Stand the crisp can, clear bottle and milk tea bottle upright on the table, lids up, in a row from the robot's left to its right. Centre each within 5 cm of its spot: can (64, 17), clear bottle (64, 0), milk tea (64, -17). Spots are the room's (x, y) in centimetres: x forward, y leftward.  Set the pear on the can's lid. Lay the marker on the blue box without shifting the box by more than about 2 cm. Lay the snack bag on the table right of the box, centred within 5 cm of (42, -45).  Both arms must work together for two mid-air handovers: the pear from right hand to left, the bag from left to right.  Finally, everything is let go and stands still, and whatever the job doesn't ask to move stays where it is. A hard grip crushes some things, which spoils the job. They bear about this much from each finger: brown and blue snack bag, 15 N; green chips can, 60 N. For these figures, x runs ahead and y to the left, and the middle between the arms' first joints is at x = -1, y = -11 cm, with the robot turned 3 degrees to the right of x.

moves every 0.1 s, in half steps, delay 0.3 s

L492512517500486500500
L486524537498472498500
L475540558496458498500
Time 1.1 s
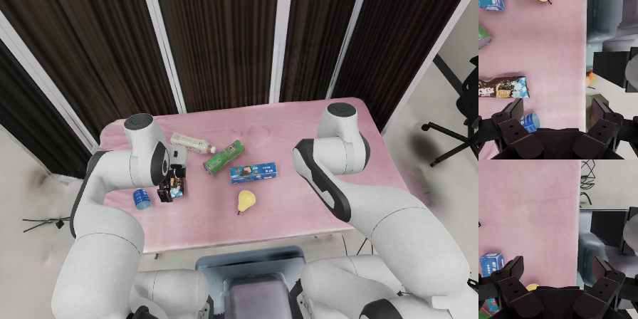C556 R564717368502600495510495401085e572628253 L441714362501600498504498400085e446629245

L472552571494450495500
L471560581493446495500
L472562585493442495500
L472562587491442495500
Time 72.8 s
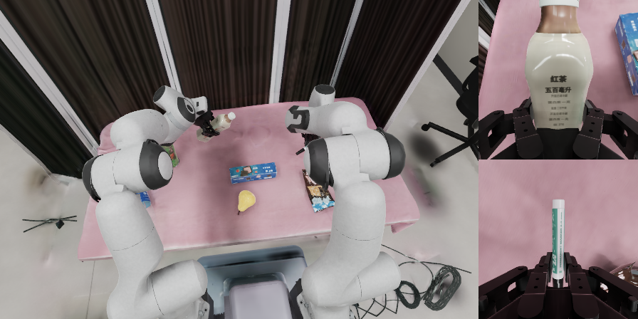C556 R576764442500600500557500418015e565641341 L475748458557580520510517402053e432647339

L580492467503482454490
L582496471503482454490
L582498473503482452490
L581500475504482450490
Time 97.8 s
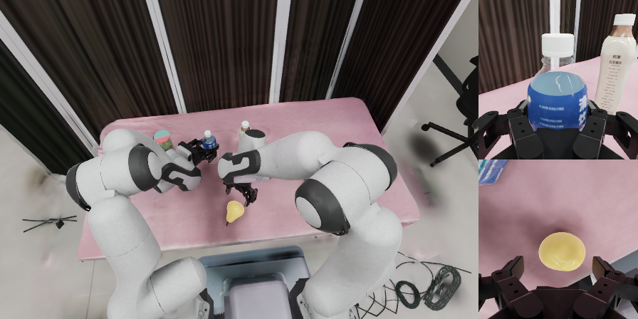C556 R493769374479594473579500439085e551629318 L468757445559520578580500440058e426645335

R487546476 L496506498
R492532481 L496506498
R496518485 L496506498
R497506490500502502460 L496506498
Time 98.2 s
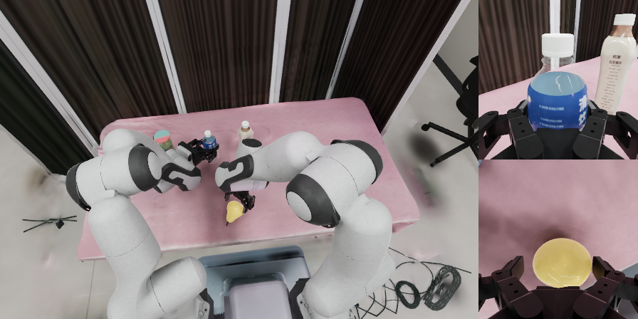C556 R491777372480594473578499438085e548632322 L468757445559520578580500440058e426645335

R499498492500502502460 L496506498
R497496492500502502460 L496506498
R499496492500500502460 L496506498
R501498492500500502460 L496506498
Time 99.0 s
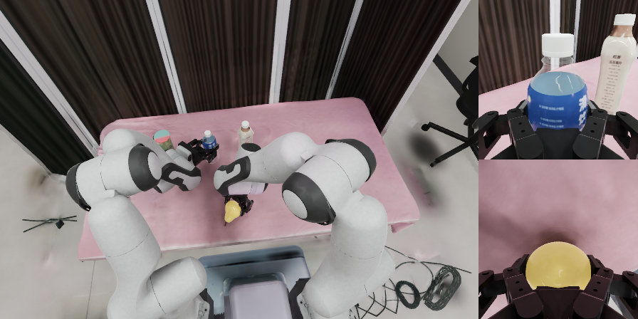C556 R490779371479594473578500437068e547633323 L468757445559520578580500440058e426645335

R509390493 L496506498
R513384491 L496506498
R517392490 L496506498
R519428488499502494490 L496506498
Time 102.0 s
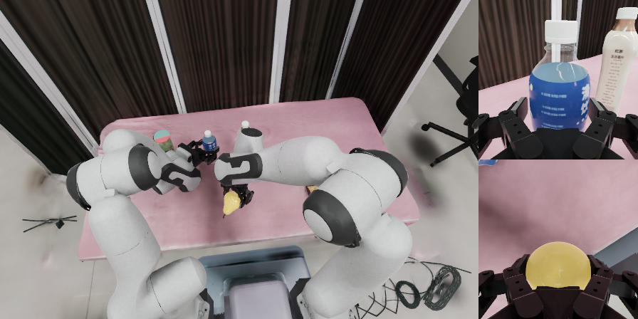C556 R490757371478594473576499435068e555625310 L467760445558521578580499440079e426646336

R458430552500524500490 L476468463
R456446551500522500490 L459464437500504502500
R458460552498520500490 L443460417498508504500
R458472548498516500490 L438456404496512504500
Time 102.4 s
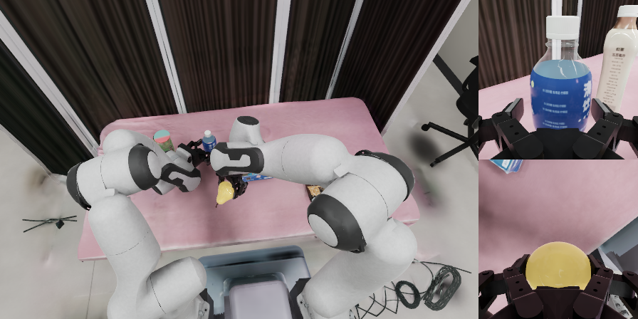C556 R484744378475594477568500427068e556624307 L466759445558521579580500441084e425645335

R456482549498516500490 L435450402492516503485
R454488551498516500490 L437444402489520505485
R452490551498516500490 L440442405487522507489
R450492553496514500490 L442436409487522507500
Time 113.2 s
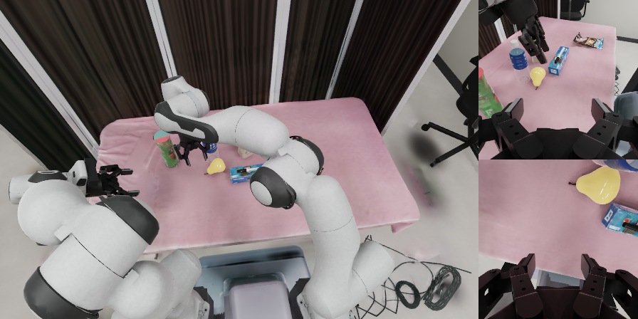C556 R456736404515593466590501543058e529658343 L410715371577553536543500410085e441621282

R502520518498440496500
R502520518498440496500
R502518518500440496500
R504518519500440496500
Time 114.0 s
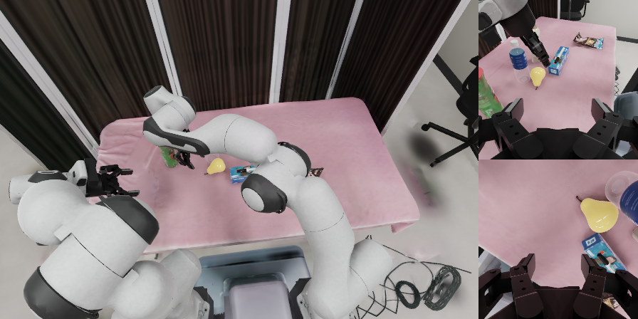C556 R456740406532592480552500585058e523663342 L410715371577553536543500410085e441621282

R506524515500438496500
R509522513500438496500
R511518511502438496500
R513512510502438496500
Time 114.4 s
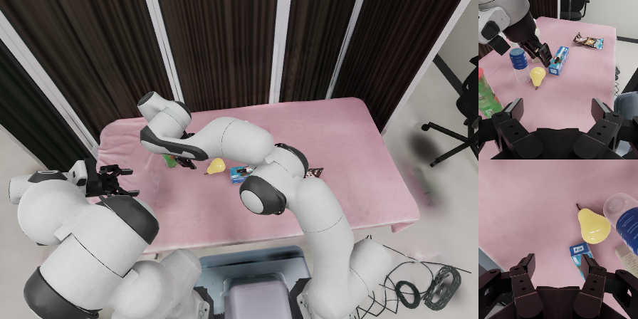C556 R455742408538592491523500597058e522663341 L410715371577553536543500410085e441621282

R515510506502438496500
R518508504502438496500
R520508504500436496500
R521510506500436496500
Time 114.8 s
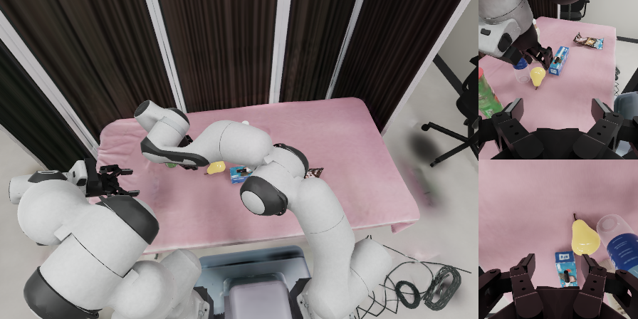C556 R453745410539592502496500600058e523661339 L410715371577553536543500410085e441621282

R523510507500438496500
R521510506502438496500
R522510504502438496500
R519522506502452496500
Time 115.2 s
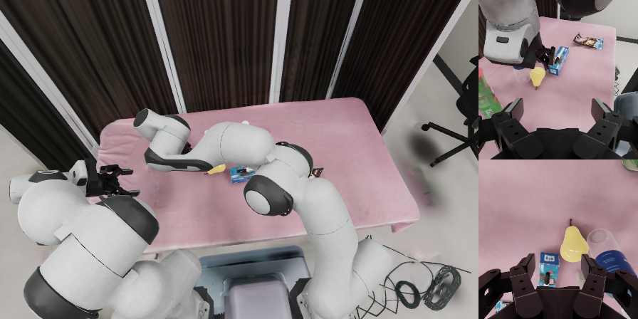C556 R453747411537592513468500595058e525656338 L410715371577553536543500410085e441621282

R519532508500468496500
R517538512500480496500
R515538514502488496500
R510536517502490498500
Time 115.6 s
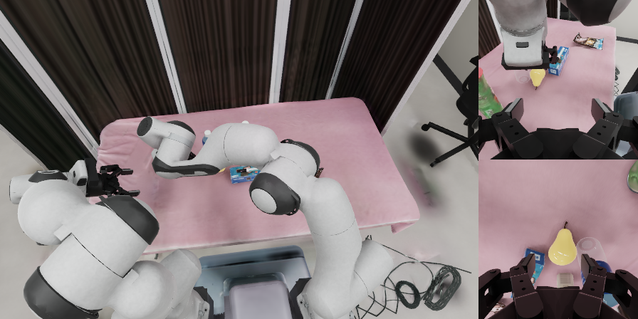C556 R453749412534592520449500586058e528653337 L410715371577553536543500410085e441621282

R506534517502492498500
R506532519502492498500
R506530519502494498500
R504530519502494498500
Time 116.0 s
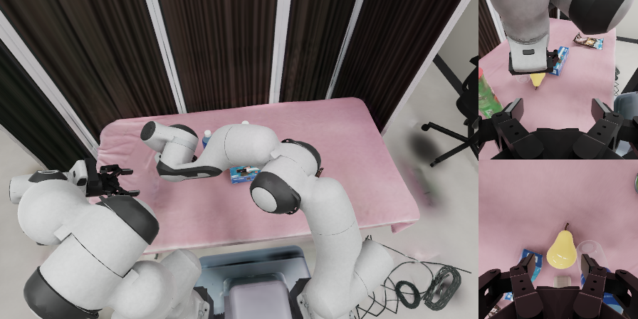C556 R455753412534592521445500584058e528653338 L410715371577553536543500410085e441621282

R504528521502494498500
R502522518502494498500
R502518518502494498500
R500512516502494498500
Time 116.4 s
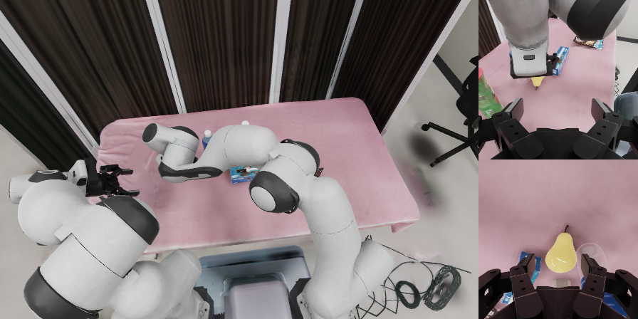C556 R455756413534592521445501583058e528654339 L410714371577553536543500410085e441621282

R500510518502494498500
R500508518502494498500
R500508518502494498500
R498508516
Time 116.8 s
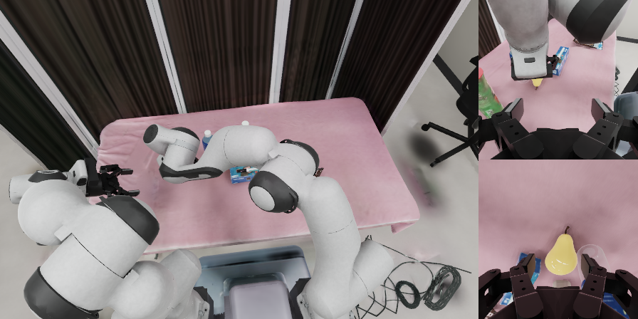C556 R455757413534592521445501583058e528655339 L410714371577553536543500410085e441621282

R499508512
R497504506
hold
hold
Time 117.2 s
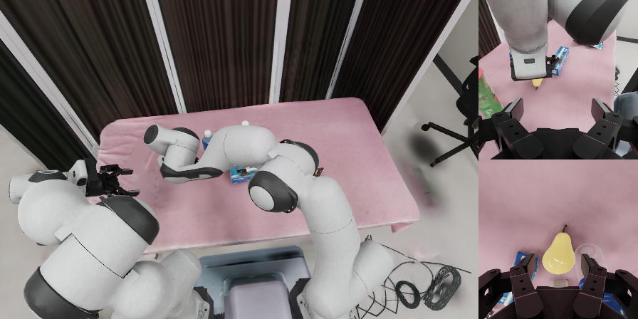C556 R456758415534591523443501582058e527656339 L410714371577553536543500410085e441621282

hold
hold
hold
hold
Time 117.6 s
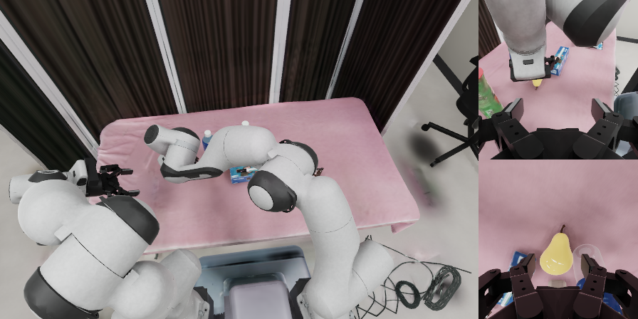C556 R455759416534591523443501582058e527657340 L410714371577553536543500410085e441621282

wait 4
R506520505500502500495
R513542512502502500495
R520570520502504502500
R527590527502506502500
R524574523502506502500
R526574521502506502500
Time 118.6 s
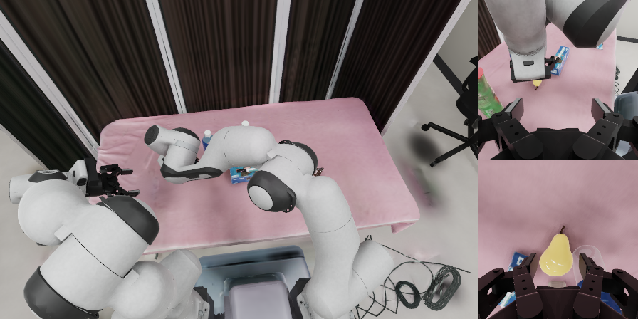C556 R456762416534591523442501582053e527658341 L410715371576553536543500410085e441621282

R526572521504506502500
R524562519504506502500
R522558517504504502500
R521550512
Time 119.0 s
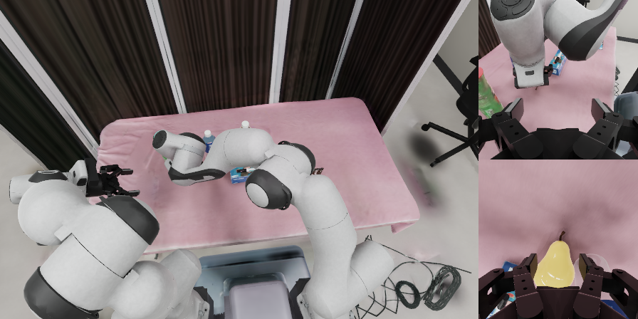C556 R459773419534591522443501582053e526663344 L410715371576553536543500410085e441621282

R519544512
R513530508504506502500
R509518505504506502500
R506508503504506502460
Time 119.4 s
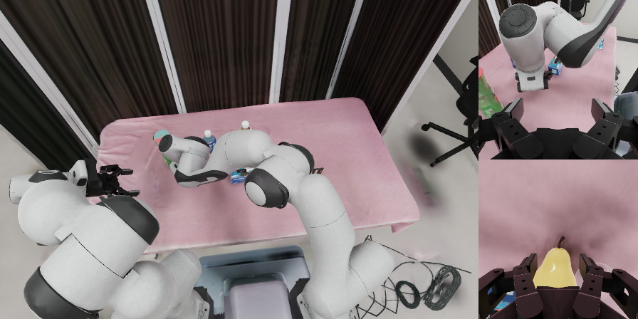C556 R462781422534591522442501582053e526666346 L410715371576553536543500410085e441621282

R506504503504504502460
R506502503504504502460
R506502503502504500460
R508504499500502500464
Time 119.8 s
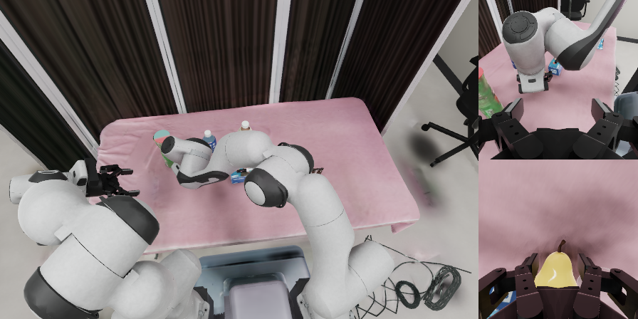C556 R462783422534591522443501582045e526667347 L410715371576553536543500410085e441621282

R506504499500502500464
R506504499500500500464
R506504499
R506482487
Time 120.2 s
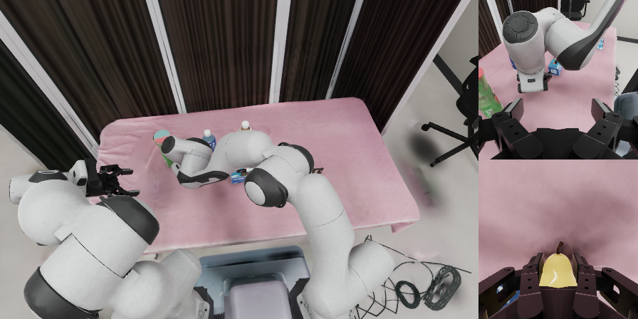C556 R462783422533591523444500583036e526667347 L410715371576553536543500410085e441621282

R507460477
R507422459
R503384442
R501374438
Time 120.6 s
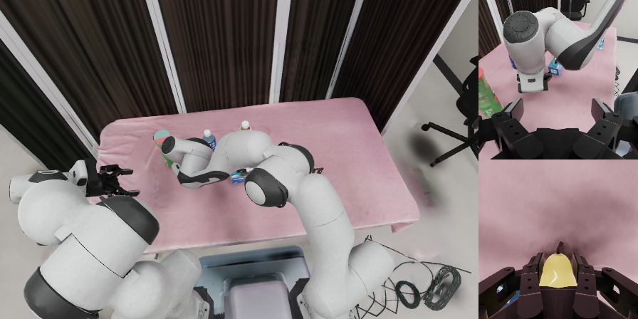C556 R463783422533591523444500583036e527666346 L410715371576553536543500410085e441621282

R505380436
R510416449
R513450461496504498490
R511476473494504497490
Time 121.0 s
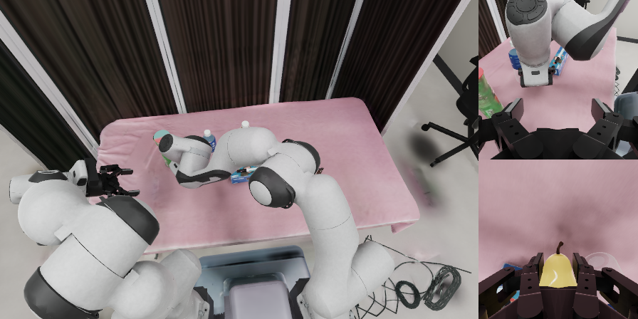C556 R462772418532591525443498582036e529659343 L410715371576553536543500410085e441621282

R506488479494504497490
R502490482494502497490
R498486484494502499490
R496484485
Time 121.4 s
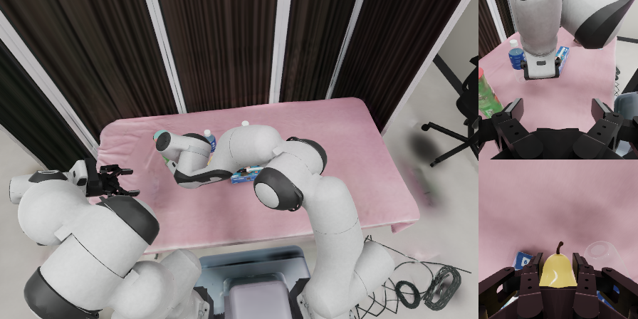C556 R464765414533591525443498582036e531652339 L410715371576553536543500410085e441621282

R497486492
R498488498
R500494502
hold
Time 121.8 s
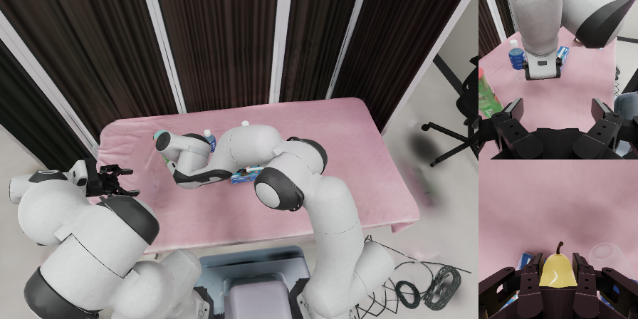C556 R463764412533591523445499583036e531652339 L410715371576553536543500410085e441621282

R502504502
R500504502
R500504502
R498504502
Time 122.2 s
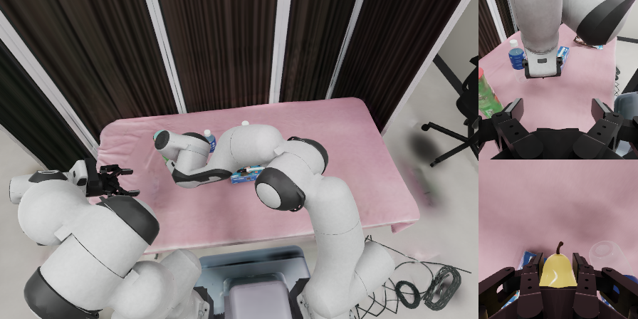C556 R463763412534591523445499583036e532651338 L410715371576553536543500410085e441621282

R498504502
R498504500
R498504500
R498504502
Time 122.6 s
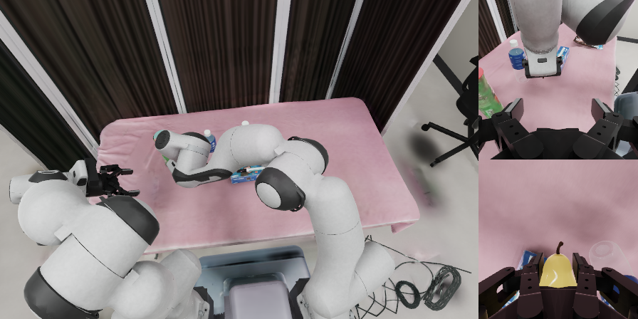C556 R464763412534591523444500583036e532651339 L410715371576553536543500410085e441621282

R498504502
R498504502
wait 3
R498500502
R498498502
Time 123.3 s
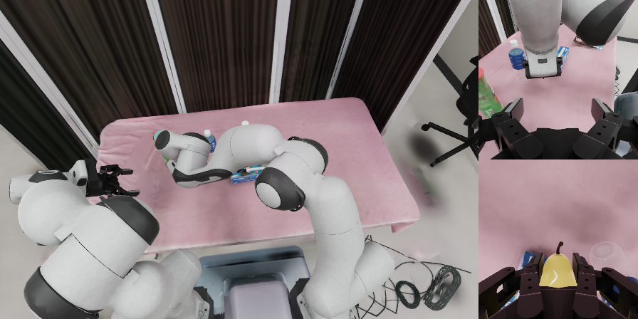C556 R464763412534591522444500583036e532651339 L410715371576553536543500410085e441621282

R498494498502516500490
R498490496502534500490
R501484492502548500490
R499482492502556498490
R499482492502558498490
R497484492502560496490
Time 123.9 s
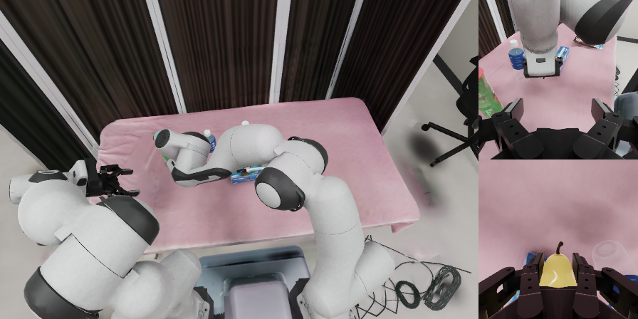C556 R464763411534592519450500587036e532652339 L410715371576553536543500410085e441621282

R497486492502560496490
R497486492502560496490
R499486492502560496490
R499484492502560496490
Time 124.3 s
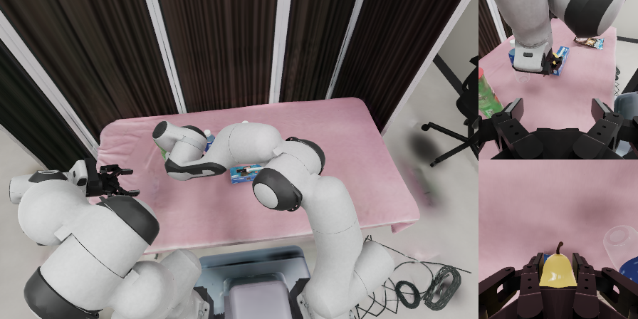C556 R465759409538592507479501598036e530654340 L410715371576553536543500410085e441621282

R499484494503560494490
R499482494503560494490
R499484492505560494490
R499484492505560494490
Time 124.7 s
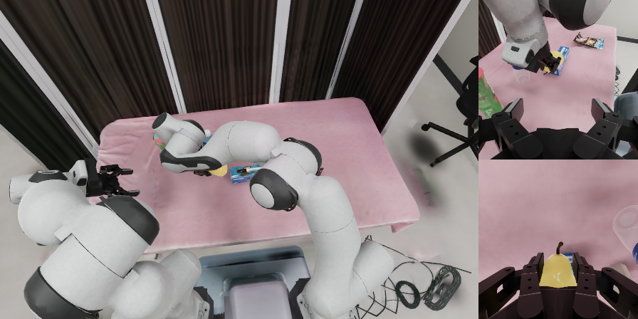C556 R465757408539592497503502600036e529656341 L410715371576553536543500410085e441621282

R501482492503560494490
R501482492503560494490
R501480492502560496490
R503480494502562496490
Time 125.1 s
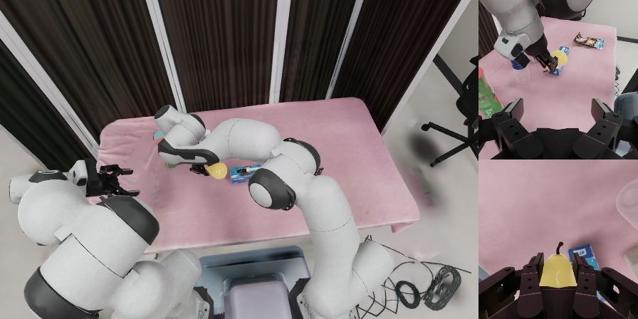C556 R465755406537592487531501595036e528658342 L410715371576553536543500410085e441621282

R505480493500562496490
R509480495501562494490
R509478495501560494490
R509476493501560494490
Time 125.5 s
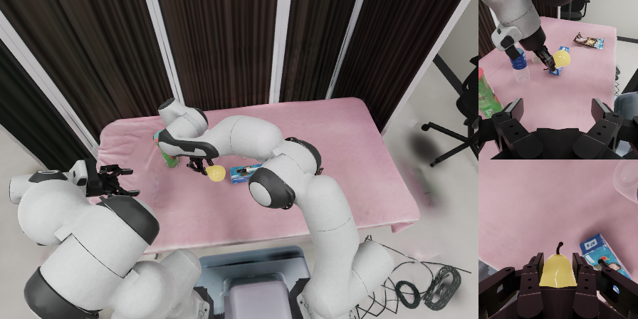C556 R465752405531592476559501581036e529658343 L410715371576553536543500410085e441621282

R509474491501560494490
R513472491501560494490
R515470492501560494490
R517470490501560494490
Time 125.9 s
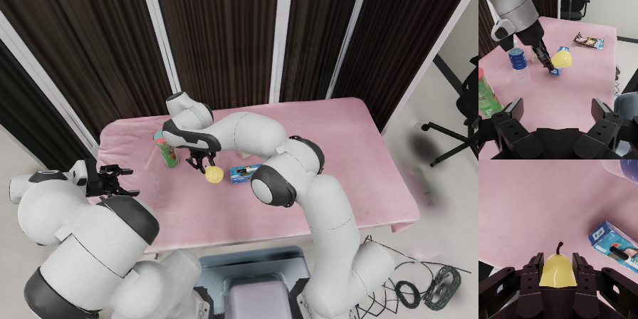C556 R465751405524592468577502564036e531658344 L410715371576553536543500410085e441621282

R519472488501560494490 L507500505
R520474486501560494490 L517502510
R522476486503560494490 L534504520
R522476486503560494490 L547508528
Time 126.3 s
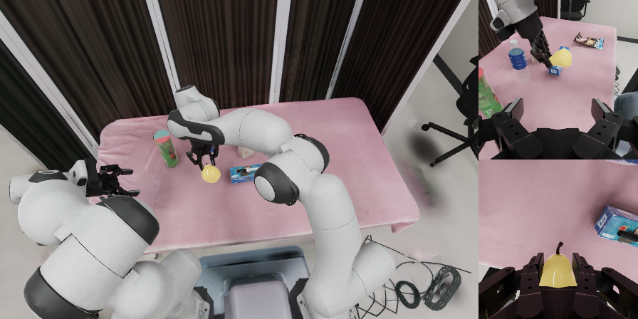C556 R465747405513591461593502536036e534656344 L410715371576553536543500410085e441621282

R522478486503560494490 L560510535
R524478487503560494490 L568510540
R524478487503562494490 L572510542
R526478487501562494490 L572508542496496500500
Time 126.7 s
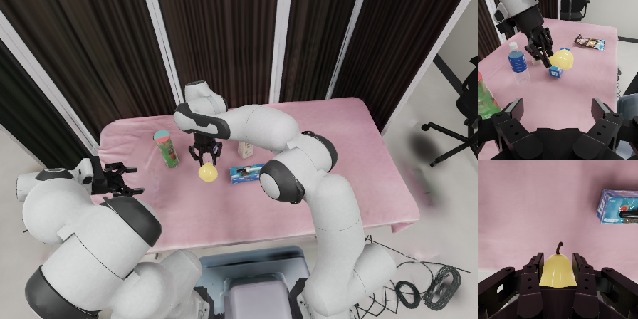C556 R466745406504591459599502513036e537653344 L414715374577553537543501410085e442621282

R526478487500562496490 L572508542
R526480487500560496490 L572508542
R526480487501560494490 L572508542
R526482487501560494490 L572508542
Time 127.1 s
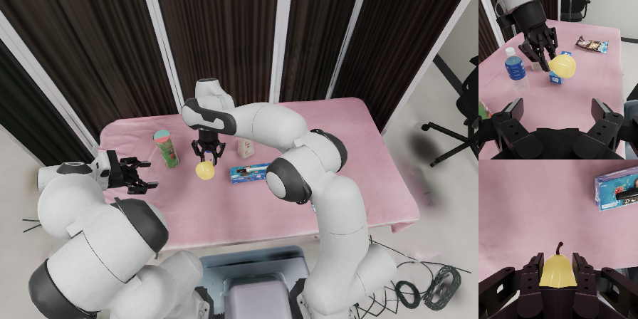C556 R467742407491591459598501481036e541648341 L426717382577553537543501410085e445621281

R524482487501558494490 L568508540
R524484487501554494490 L558508537
R524484485500546496490 L549506532
R522486484500542496490 L539504527
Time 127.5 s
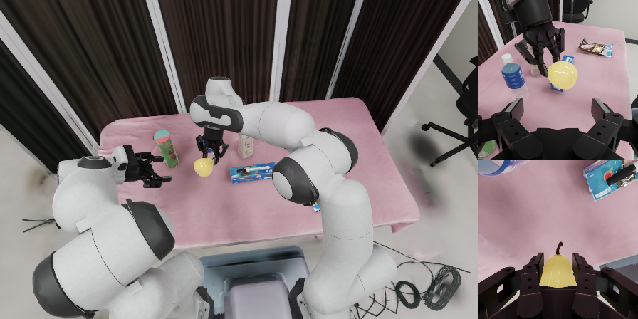C556 R468740408480591463589501455036e544643337 L437719388576553537543501410085e446621281

R520488484500538496490 L532504524
R520490486500534496490 L526504521
R518490486500530496490 L522504519
R518492486500526496490 L518504516
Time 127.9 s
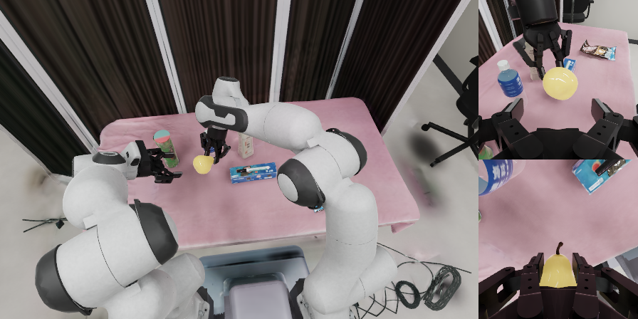C556 R470738408474591467579500438036e547639334 L444720392576553537543501410085e447621282

R517490488500530496490 L518504516498498498500
R517488488500536496490 L518504516
R519488490500540496490 L518504516
R518488486500530496490 L513504514
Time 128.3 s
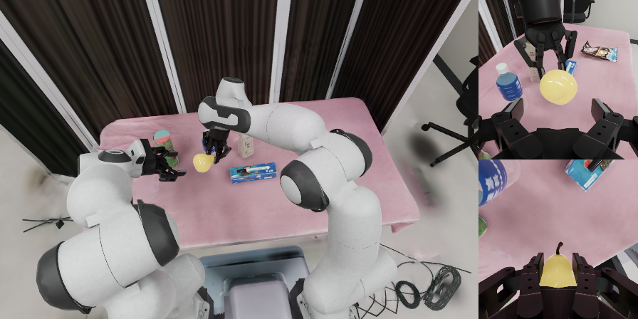C556 R470737408471591470571500430036e548637331 L447720394576553538544501410085e448621282

R516492484500520496490 L509504511
R514494483500512498490 L505504511
R512496485500510498490 L503502508
R512498487500508498490 L503502508
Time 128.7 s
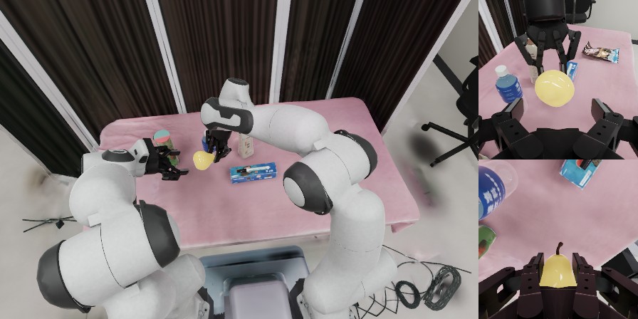C556 R471736409467591474561500421036e549635329 L449720394576553538544502410085e448621282

R512498487500508498490 L503502508
R510496487502506498490 L503502508
R505496491 L503502508
R503496494 L501502508
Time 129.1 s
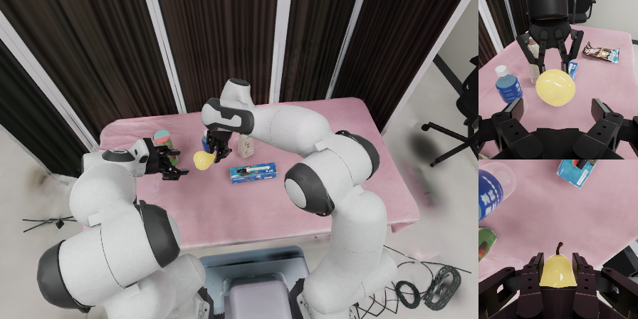C556 R472736408467591475560499420036e549634328 L449720395576553538544501410085e448621282

L499500508
L497500508
R496504502 L497498506
R496504504 L498498504
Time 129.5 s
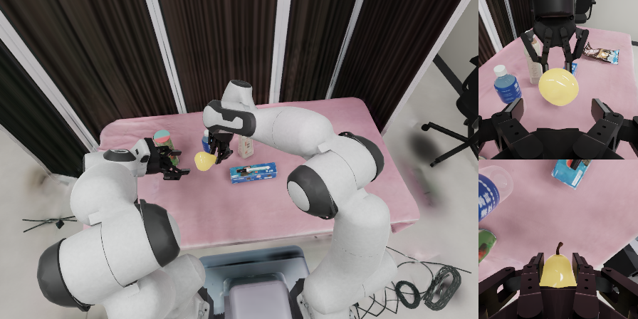C556 R473735407467591476558500418036e550633326 L449721395576553538544500410085e448621283

R498504504
R498502504
R498502504
R498502504
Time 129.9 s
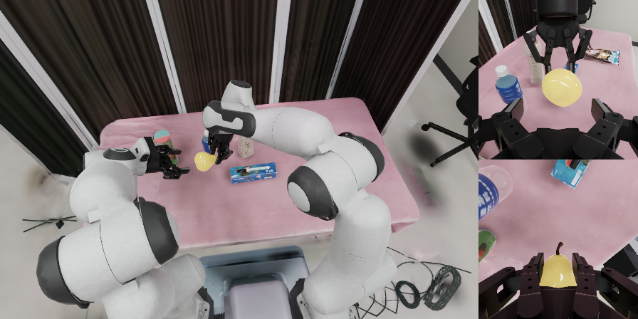C556 R473735407467591477558500418036e550633325 L449721396576553538544500410085e447621284

R498502504
R498502504
R498502504
R498502504
R498502504
R498500504
R498498504
R498498504
R498498502
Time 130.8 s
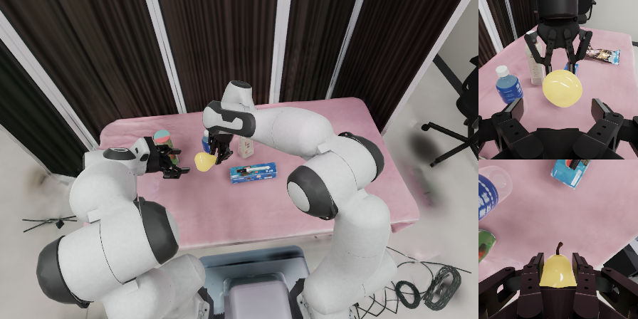C556 R473736407467591476558500418035e550633326 L449721396576553538544500410085e447621284

hold
hold
hold
hold
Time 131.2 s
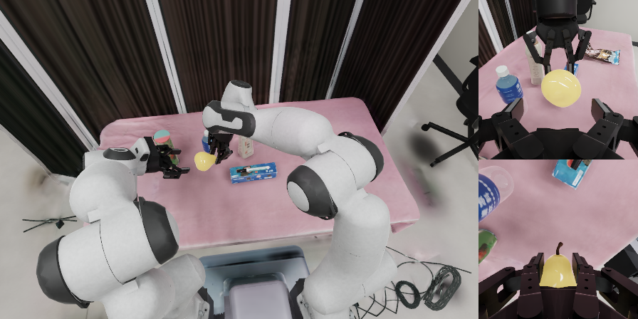C556 R473735407467591477558500418035e550633326 L449721396576553538544500410085e447621284

L517508496500494500500
L533514494500488500500
L550526500500480500500
L564530501500474500500
L566532506500478502500
L555528508502484502500
L536520506502490502500
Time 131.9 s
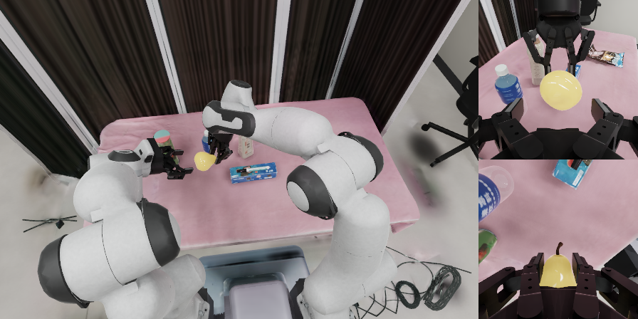C556 R473736407467591477558500418035e550633326 L453723397575552541549499413085e448621283

L525516511502494502500
L519516512504496502500
L519516514
L515516512
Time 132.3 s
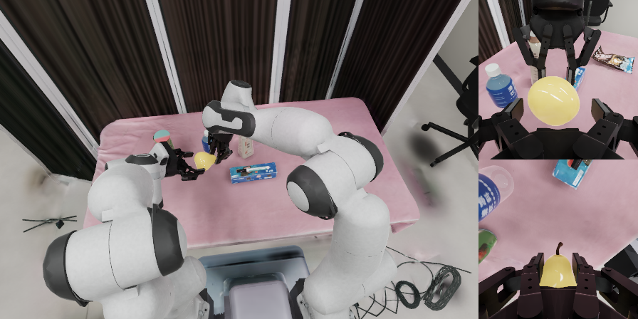C556 R473736407467591477558500418035e550633326 L461727398571553546555498417085e450621282

L515518512
L513518514
L514520516
L516520518
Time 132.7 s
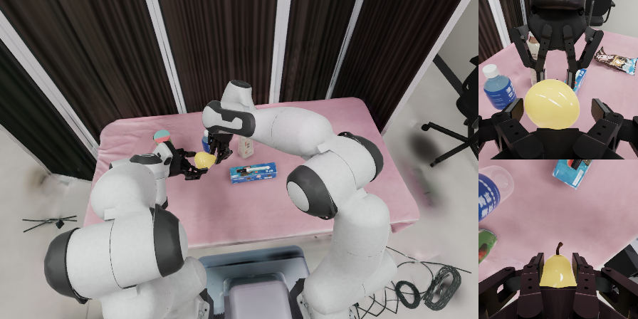C556 R473736407467591477558500418035e550633326 L463728399571553547556498417085e450621283

L516518516
L512514516
L509510513
L507508513
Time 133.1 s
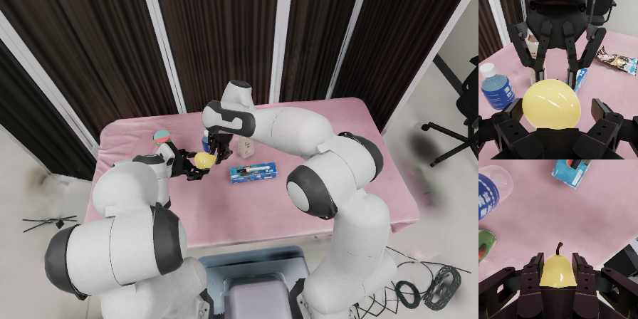C556 R473736407467591476558500418035e550633326 L464730400571553547557498418085e450621284

L507508513
L505506513504500502460
L503506510504500502460
L503504506502500500460
